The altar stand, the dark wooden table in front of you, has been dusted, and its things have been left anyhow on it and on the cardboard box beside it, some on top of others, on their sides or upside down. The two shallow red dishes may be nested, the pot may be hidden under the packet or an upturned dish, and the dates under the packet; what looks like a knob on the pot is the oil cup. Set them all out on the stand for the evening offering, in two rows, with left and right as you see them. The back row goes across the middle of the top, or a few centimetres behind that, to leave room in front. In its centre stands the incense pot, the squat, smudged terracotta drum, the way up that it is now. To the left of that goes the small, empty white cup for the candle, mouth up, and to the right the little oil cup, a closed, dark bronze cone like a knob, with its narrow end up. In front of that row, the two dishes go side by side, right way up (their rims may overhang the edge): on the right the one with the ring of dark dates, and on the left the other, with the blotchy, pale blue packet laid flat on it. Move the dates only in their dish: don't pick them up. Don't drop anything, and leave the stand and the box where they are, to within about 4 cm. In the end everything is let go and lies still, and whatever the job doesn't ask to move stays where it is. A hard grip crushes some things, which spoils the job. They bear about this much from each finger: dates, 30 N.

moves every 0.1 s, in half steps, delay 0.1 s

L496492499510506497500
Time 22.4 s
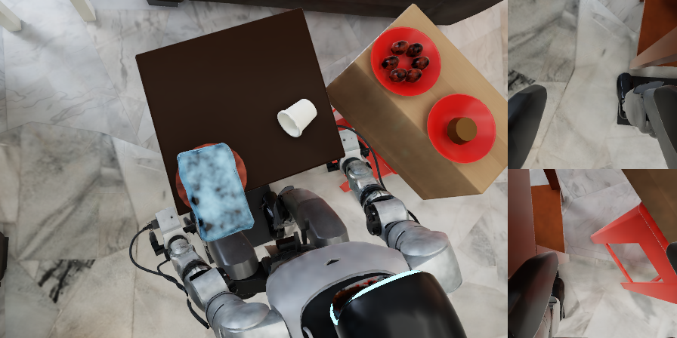C581 R593762285502582557596482522078e590682239 L477769231472590533592515537078e503685204

L495484496519510494500
L491450501541522492500
L488418510559530490500e505494397
L491378524568536489500
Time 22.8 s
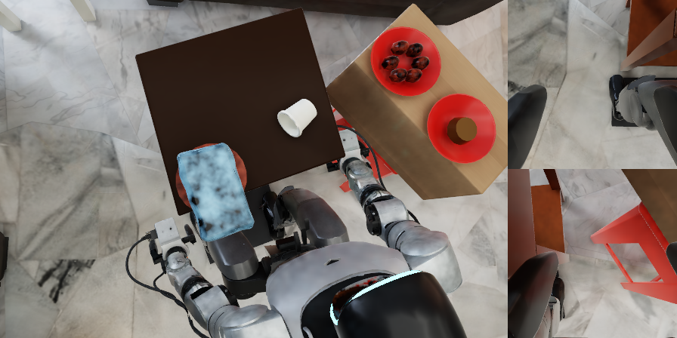C581 R593762285502582557596482522078e590682239 L477764227482585549596504529078e504684193

L501358532570538490500
L511344534566536490500
L513340533563534492500
L521340536559532490500
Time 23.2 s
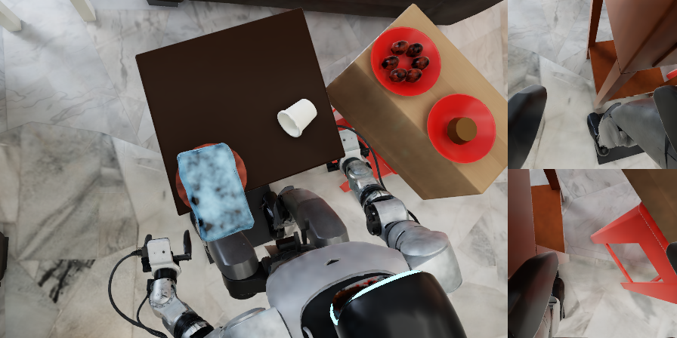C581 R593762285502582557596482522078e590682239 L480741230503562578599489505078e506680178

L528344534555530489500
L541352539552530486500
L550360542549530482500
L555386540540526479500
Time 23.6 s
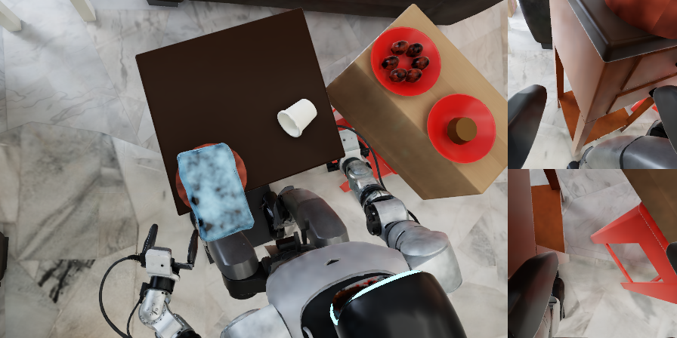C581 R593762285502582557596482522078e590682239 L488717236524535590597481482078e506676171

L557412536532524478500
L547444524520518482500
L534464517514512486500
L516480508507504492500
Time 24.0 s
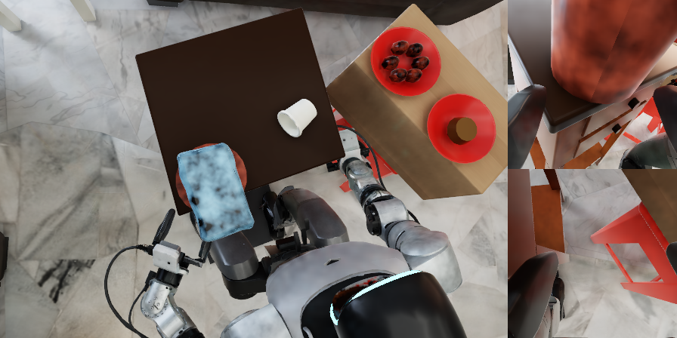C581 R593762285502582557596482522078e590682239 L497706241538519590591474467078e507676170

L505488504
L498490499
L498492499
L496492499
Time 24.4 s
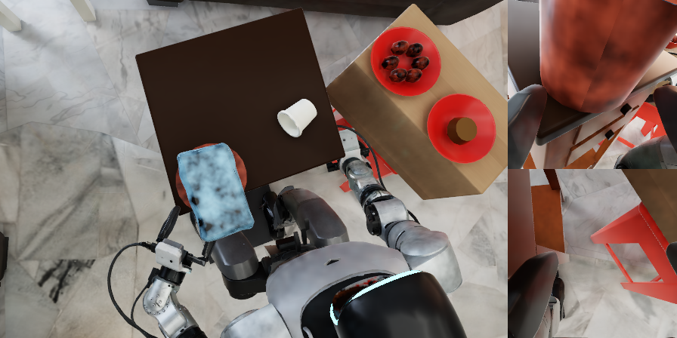C581 R593762285502582557596482522078e590682239 L498705241539517590590473466078e507676170

L496496499
L496498499
hold
hold
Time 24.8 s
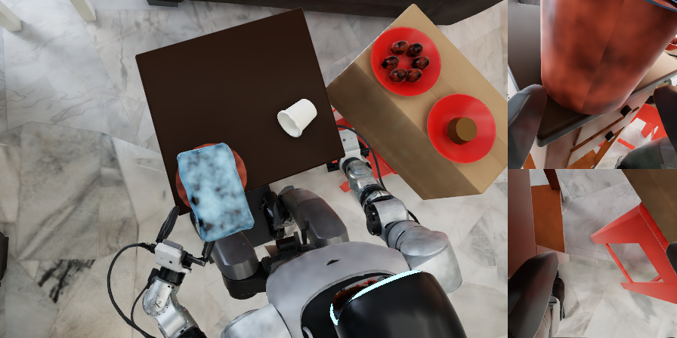C581 R593762285502582557596482522078e591682238 L497704241538517591590473467078e507676170

hold
R502494505501490503500 L502500507
R506486513502480505500 L505502515
R507464526505458508500 L512504526
R507446539507440511500 L516508532
R499428542507428509500 L520508544498504499500
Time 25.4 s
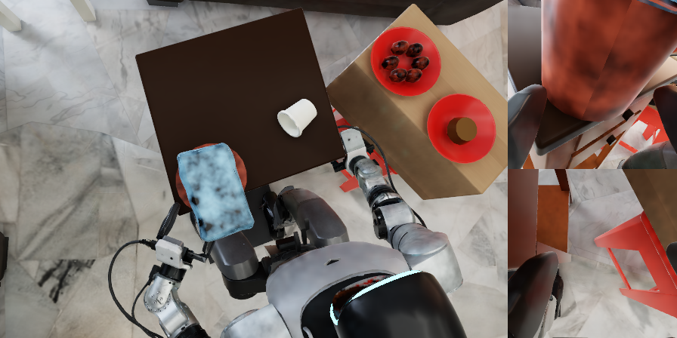C581 R596757288487581557590485541078e596681237 L498704244538517591591473467078e507677172

R490422537506424507500 L521506553498506499500
R481416529505424504500 L523506564497510501500
R477412528504424501500 L524504573499512502500
R471406525505424498500 L527504576500514500500
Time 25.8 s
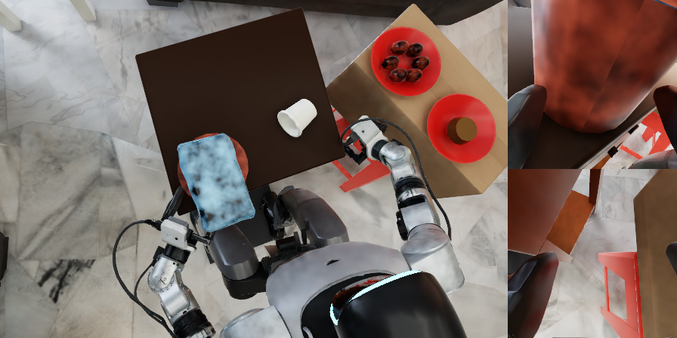C581 R594744293461579547563486576078e605677238 L501704255541516590589474464079e505680178

R470404523504424495500 L525506576498512499500
R465396525507424494500 L526508574496512499500
R462394526505426493500 L528508574496512500500
R455394524505426491500 L527508576496514500500
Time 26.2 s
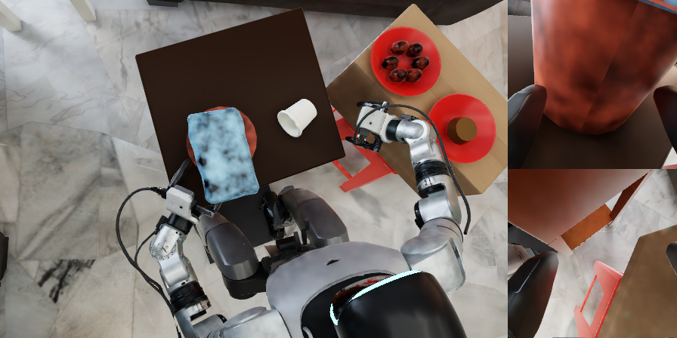C581 R589728296447581525522484596078e610671244 L504704268547516587587473458079e502683189

R449396521504426491500 L527508576497514501500
R430404514504426491500 L527508576497514501500
R420412508503428493500 L528508574497512501500
R407430497502432494500 L527508576497514501500
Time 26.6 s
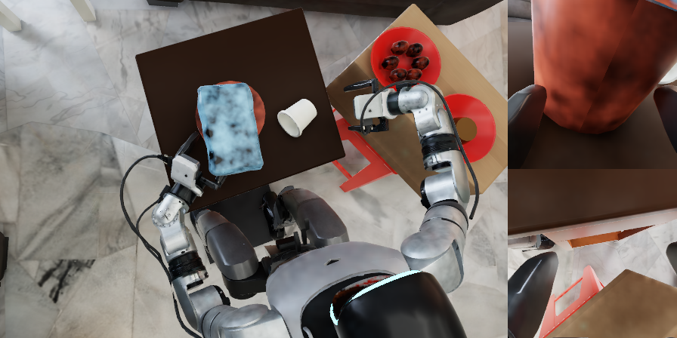C581 R578712299446584501476483596078e607664254 L508705281553517583583473452079e500683203

R400442492501434496500 L527506576499514502500
R412462488499448497500 L525506571499512502500
R428472488499458497500e455472539 L523506564499512502500
R454480491499474497500e475472527 L519504546499510504500
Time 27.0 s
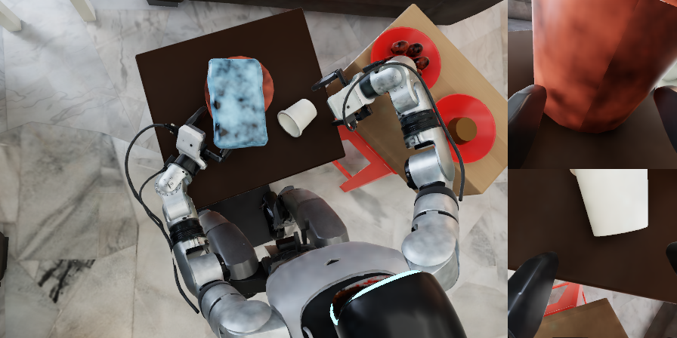C581 R562705296451585482444485581078e599661262 L511705294558516579580472447079e500680216

R466482494499482502500 L512504530499506504500
R480486501500492504500 L510500514500504504500
R486484508502498505500 L508496512
R489482511504500506500 L507492509
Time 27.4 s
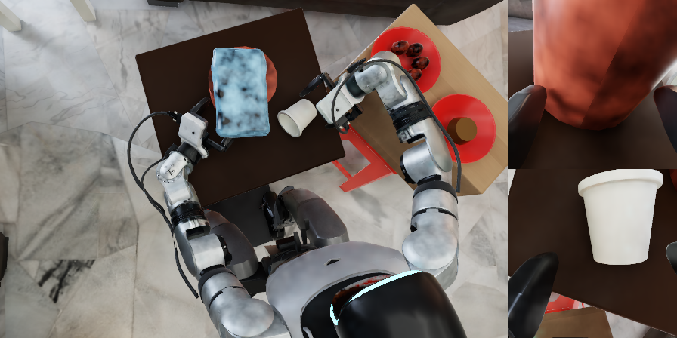C581 R559705294455586476437488577078e597659264 L512707297559518579579471446079e500678223

R489482511504502506500 L507490509
R489482511504502506500 L507490509
R489482511504502506500 L507490509
R492484510502502505500 L505490508
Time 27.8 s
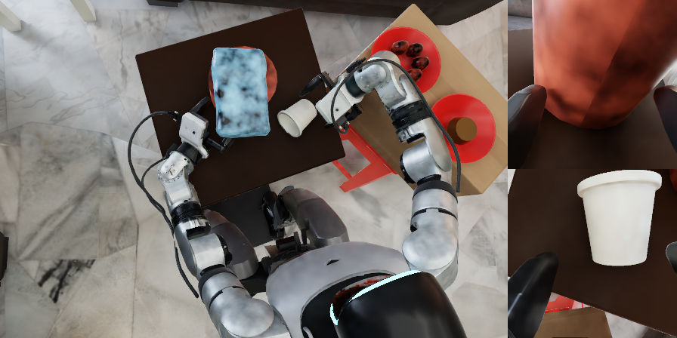C581 R559704295454586477437487577078e596658264 L512707297559518578579472446079e500677223

R495488507 L504492506
R499494504 L503492503
L503494503
L503494503
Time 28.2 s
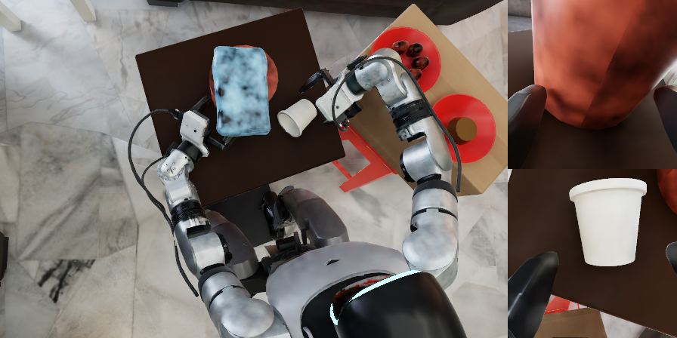C581 R558703296453585478438485577078e596658264 L513706297560518578579473446079e500677224

L501496503
hold
hold
hold
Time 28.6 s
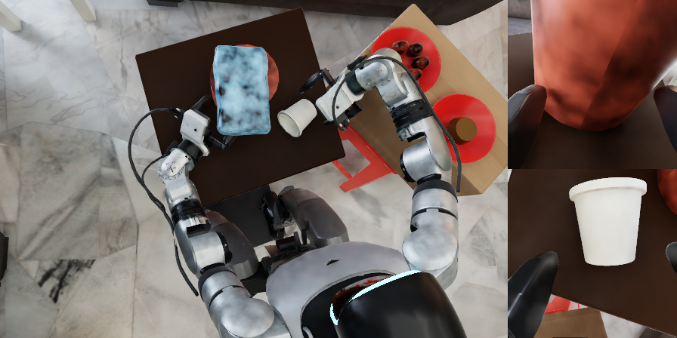C581 R558703296453585478438486577078e596658264 L513706298560518578579473445079e500677224

hold
R494508498
R491516496501502498500
R481534493
R476550489
R473556486
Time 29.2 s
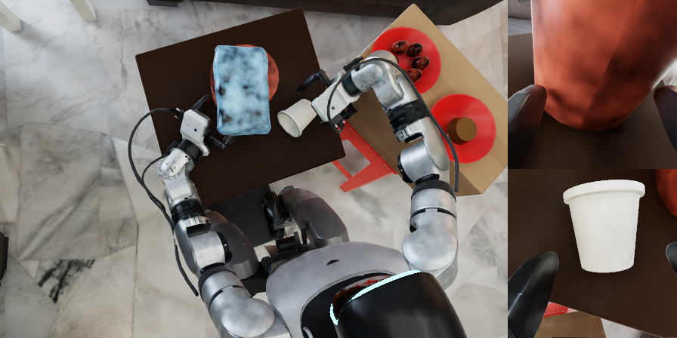C581 R555706295452585479439485578078e594659264 L513706298560518578579473445079e500677224

R482554487
R489540489e492504499
R493530491e496500500
R496516492500500500460
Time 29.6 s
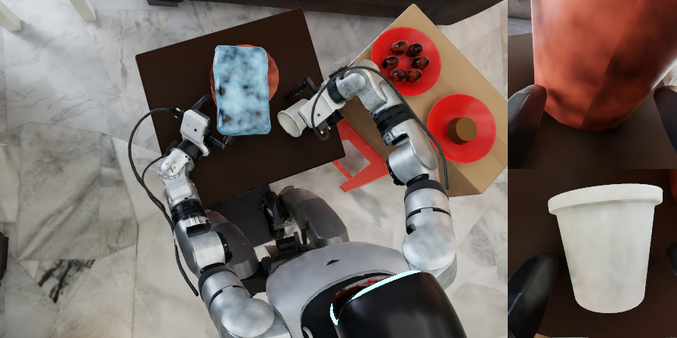C581 R552713294453586479439486578078e591661264 L513706298560518578579473445079e500677224

R496510492500500500460
R498504495500498500460
R498504495500498500460
R500504496500498500460
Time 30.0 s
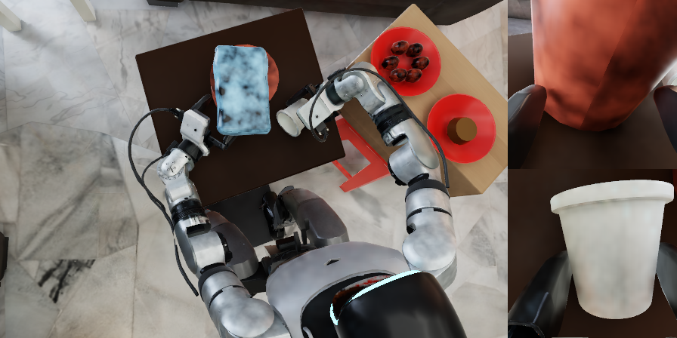C581 R552713294453586479439485578055e592661264 L513706298560518578579473445079e500677224

R498504495500498500460
R500504496
R501504496
R501504496
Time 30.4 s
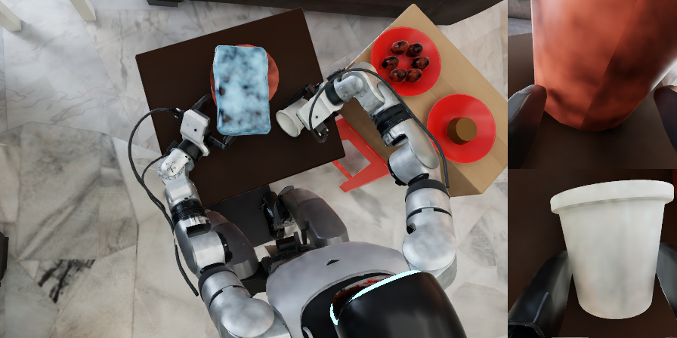C581 R551713294453586479439485578055e592661264 L513706298560518578579473445079e500677224

R501504496
R501504496
R501504498
R503504499
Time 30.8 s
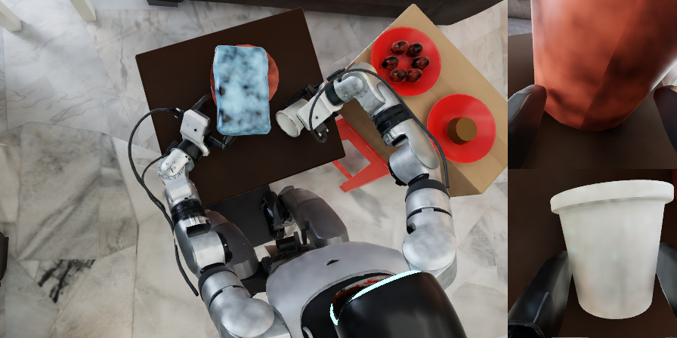C581 R551713294452585479439484577055e592661264 L513706298560518578579473445079e500677224

R503504499
hold
hold
hold
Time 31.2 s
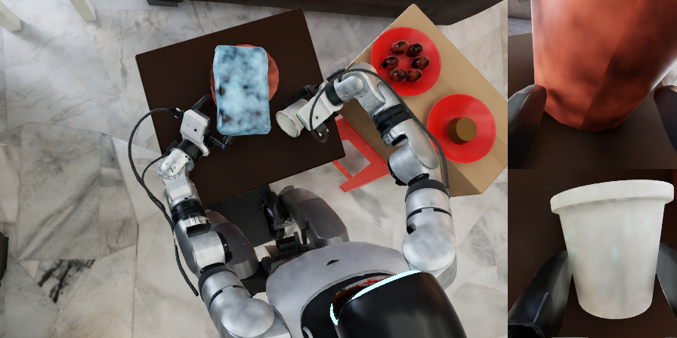C581 R551713293452585479438484577055e592661264 L513706298560518578579473445079e500677223

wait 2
R501486498 L495500492
R500470500500500500490 L487500482
R501430503499500515490 L474498460499504502500
R499394508499500532490 L462500443497508503500
R497370518499504542490 L460470419495526507500
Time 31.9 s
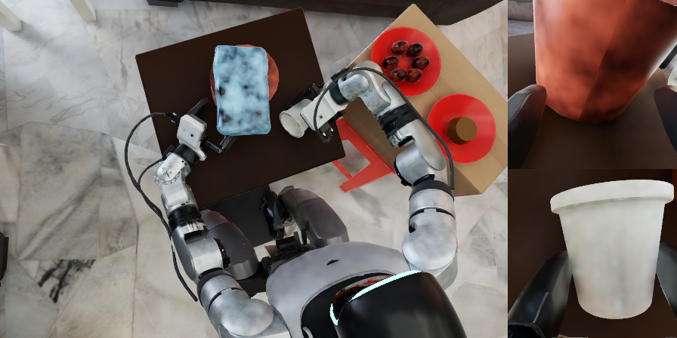C581 R554706293449583478440484578055e596659264 L510705292562518577578474443079e497678219

R490362522499506549490 L465442406495540507500
R474364531502512552490 L476406422496544505500
R458366538503516555490e511464511 L489386449496540500500
R428376543506518553490e491468518 L496378494496522500500
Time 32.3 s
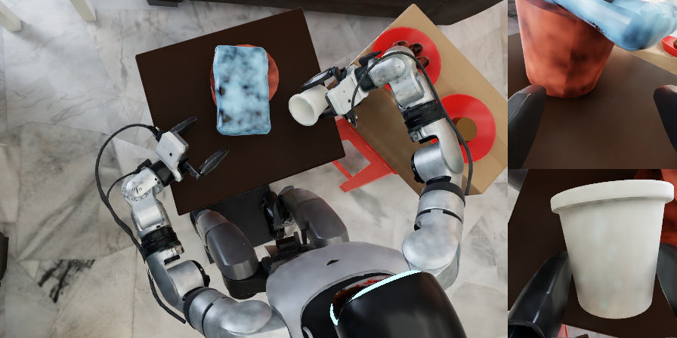C581 R551686297428566480451471582055e600655264 L505691280578521559563477426079e489675213

R410390545504522553490 L496376528493508502500
R388416543501524549490 L503386559492494504500
R381428545499528547490 L502398574490484505500
R386444543500530540490 L504418574487478506500
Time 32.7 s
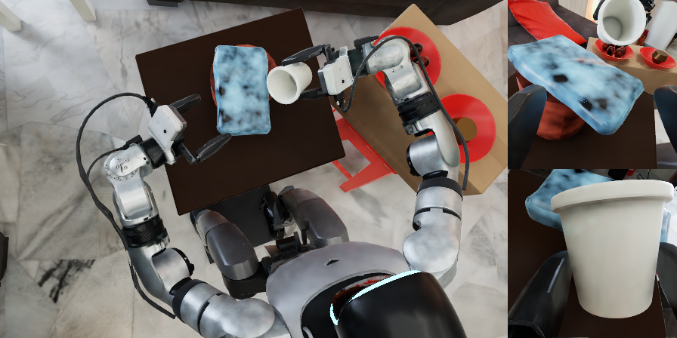C581 R532673303411544491471461587055e594654267 L506668289579523557562478424079e484666220

R396460538500530534490 L503430572487474506500
R427472530502522524490 L497458552488478504500
R448476523503516516490 L493480536490482503500
R478478518505510510490 L487500518492488504500
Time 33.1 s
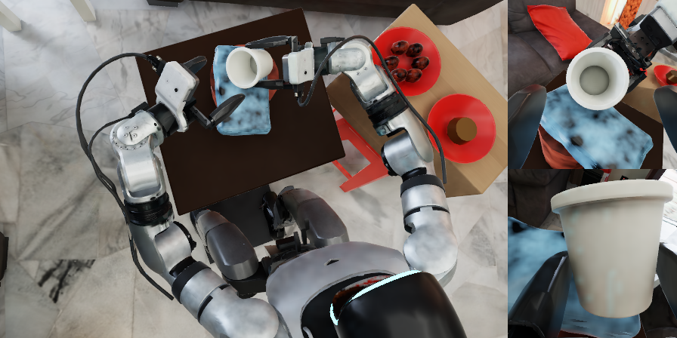C581 R518671308405531503490460591055e586656267 L509656299573526563569477431079e485659229

R488476510506504507490 L486504508495490502500
R495476507507502505490 L486506503495492502500
R494478504505500504490 L487504501497494501500
R495476502505500504490 L487504501
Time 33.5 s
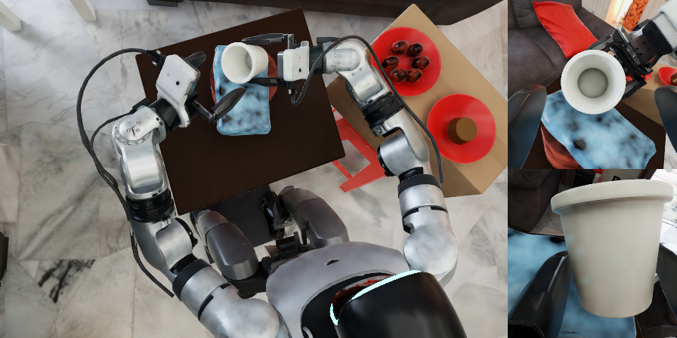C581 R517671309405530505492460591055e585656268 L509656300571528564570476433079e485658230

R495478502505498504490 L487504501
R497480503505498504490 L489504502
R497486503 L491504501
R500494500 L494502500
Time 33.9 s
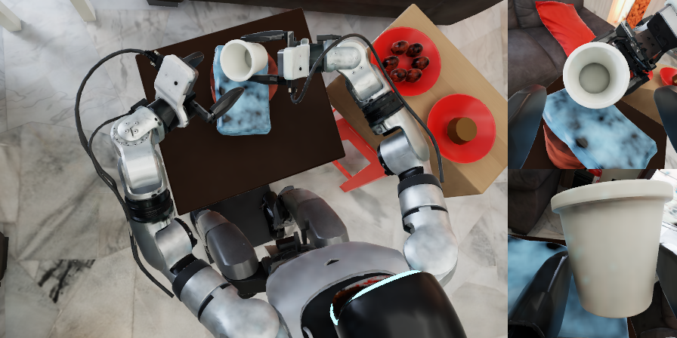C581 R516669309404528505493458591055e585655268 L508656300570529565571476434079e485658230

hold
hold
hold
hold
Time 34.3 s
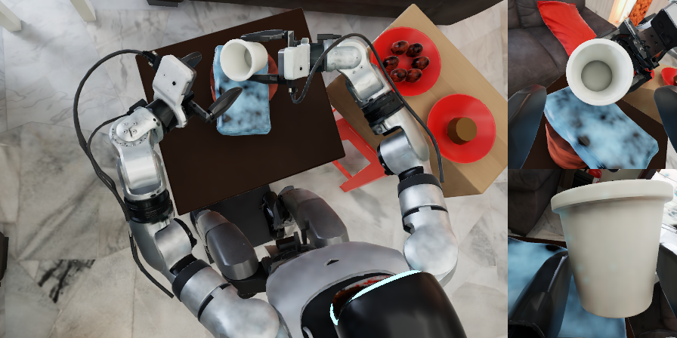C581 R516668309404528505492458590055e585655268 L507656300570529566572477434079e485658230

L508506507
L518510513
L534518528501500498500
L545522534
L548520542
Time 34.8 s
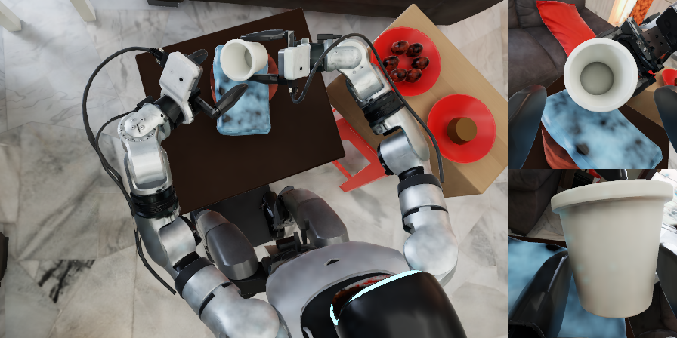C581 R516668309404528505492458590055e585655268 L512659304570528566571475434079e488659232

L546516543
L535512532
L524510522
L513502511501502503460
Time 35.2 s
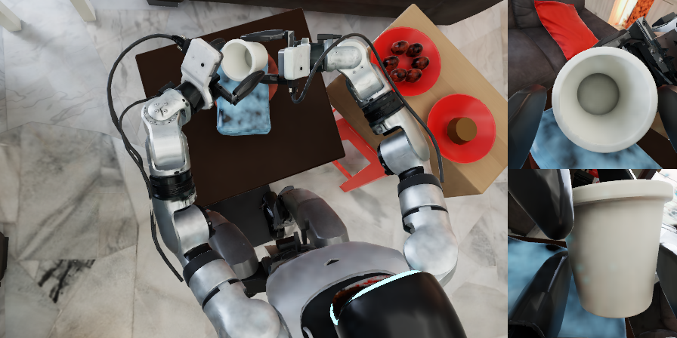C581 R516668309404528505492458590055e585655268 L517662309570528566572475435079e492659236

L511498506501502503460
L504496506501500503460
L503496503502500501460
L503498503502500501460
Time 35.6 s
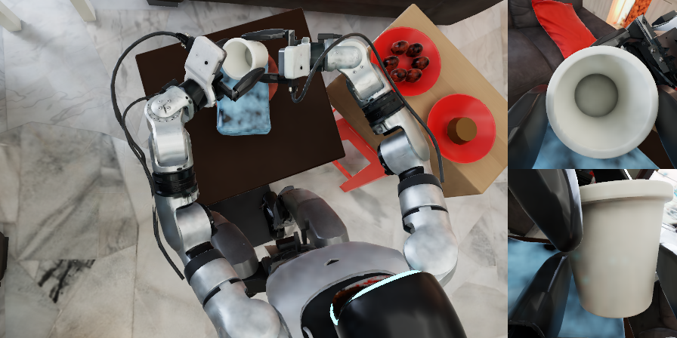C581 R516668309404528506493458590055e585655268 L519662310571528565570475434068e493658237

L503496503
L503498503
L503498503
hold
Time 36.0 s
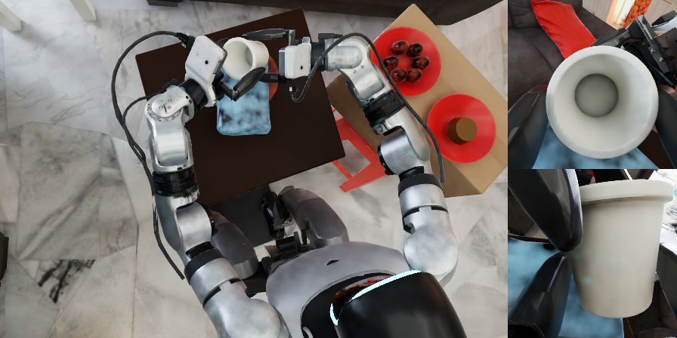C581 R517668310404528507494458590055e585655268 L519662310571528565571475434068e493658237

R497500497
R497500497
R497500497
R497500497
R497500497
R497500497
R497500497
R497500497
R497500497
R497500497500500500524
R497500497500500500524
R497502497500500500521
R505508508 L503498493
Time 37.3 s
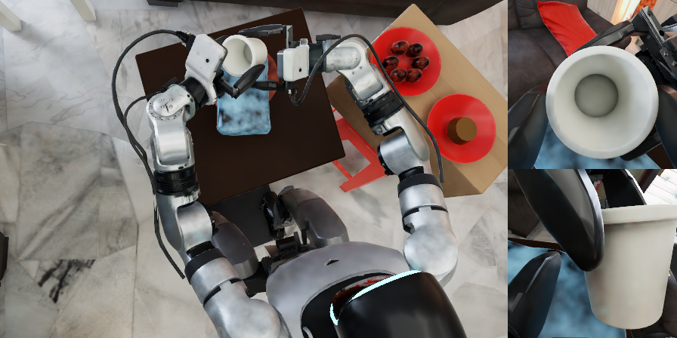C581 R515667308404527504491457590077e585655268 L518662311569528567572477435068e493658237

R509506510 L502498494
R507506509 L501498496
R504504506
R520498503
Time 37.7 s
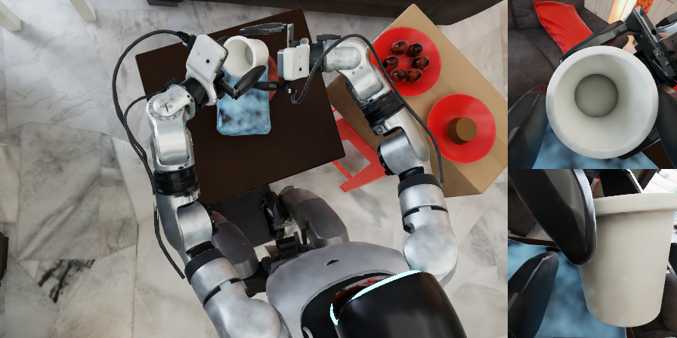C581 R516668309404528505493458590077e586655268 L519662310570528566571476434068e493658237

R535492503 L500500500
R561480497
R571470493
R592480490498510493493
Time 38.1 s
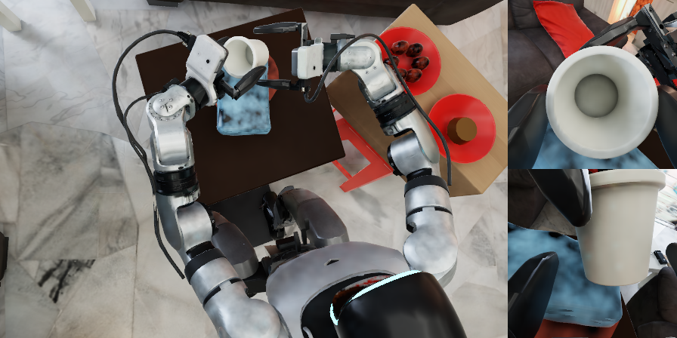C581 R526667309405530507494458590077e594655266 L519662310570528565571476434068e493658237

R599492486497522486493
R611516482497536473487
R611532478495544468490 L498500499
R614548476494548464486 L460494493494492511490
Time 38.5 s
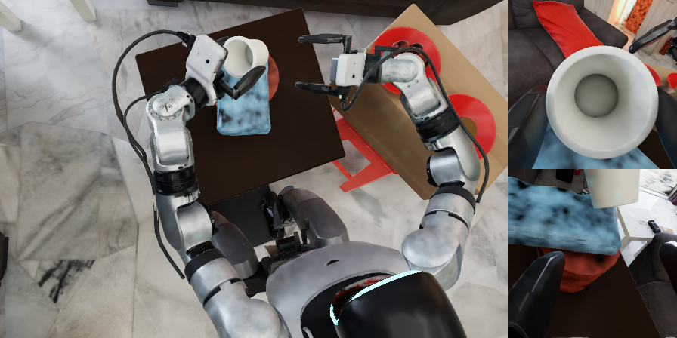C581 R547672307414545524505461592063e610653258 L519662310570528565571476434068e492657237

R612554476495550462491 L423490488489486519490
R612558476496550460487 L397500483481478527490
R614560476496548460491 L399516479476476529490
R616560475496548460488 L404546477471474532490
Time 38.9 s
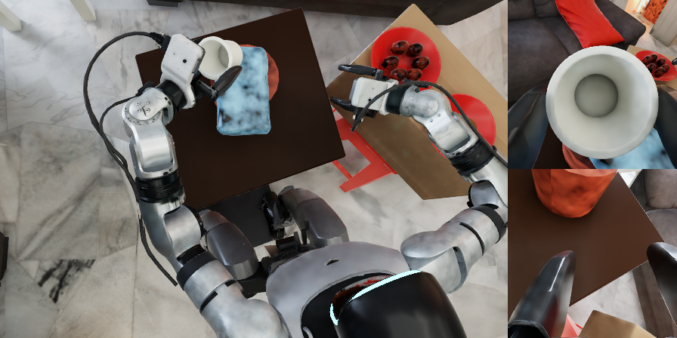C581 R568684302439566543523463590047e622647247 L503661308558542570581481444068e488654235

R619562474498548459492 L413562476468474533490
R620558470498548459488e520486458 L431588474465476532490
R621558468498546459492e516498463 L442604474461476530490
R626554466500546460490 L459620474459478529490
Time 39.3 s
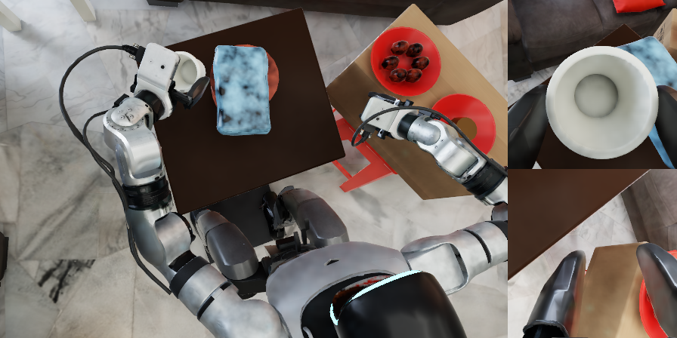C581 R588697294470580552538460583033e627643239 L492674304540563566590487458068e485653233

R629552463501546458493 L469624474459478529490
R630550455500546460500 L488626476461480530490
R630548450500546460500 L498622478463480531490
R633546441500546460500 L500596483472484524490
